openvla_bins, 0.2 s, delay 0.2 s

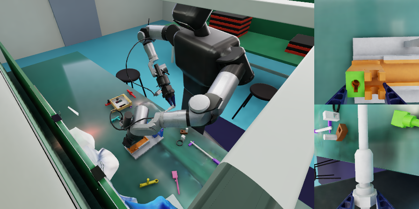R 116 10 1214, 31 93 -18, -42 31 85, 27. L -140 225 950, -26 51 82, 74 -44 51, 43. Camera 871, 0 -76 -65

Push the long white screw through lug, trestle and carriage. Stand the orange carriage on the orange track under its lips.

129 131 127 128 130 127 0 128 128 128 128 128 128 0
